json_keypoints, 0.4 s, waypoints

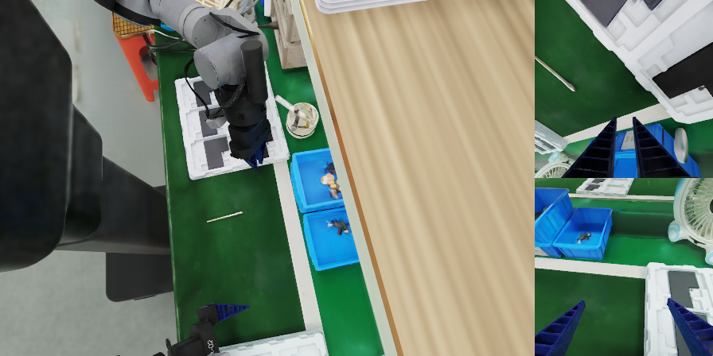R 243 -332 139, 82 11 -56, 14 -99 0, 103. L 311 33 67, 1 -37 -93, 64 71 -28, 22. Camera 295 -197 707, 5 28 -96, 98 -18 0
{"right": {"points": [144.9, -345.2, 205.9, 234.8, -270.5, 138.5, 251.8, -392.8, 138.7]}, "left": {"points": [310.1, 77.7, 178.7, 324.7, 48.4, 61.4, 297.6, 18.5, 73.1]}}

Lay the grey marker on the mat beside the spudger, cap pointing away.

{"right": {"points": [144.9, -345.1, 205.9, 234.8, -270.3, 138.5, 251.9, -392.6, 138.7]}, "left": {"points": [331.5, 156.0, 191.9, 387.2, 113.2, 92.2, 347.2, 98.6, 85.5]}}
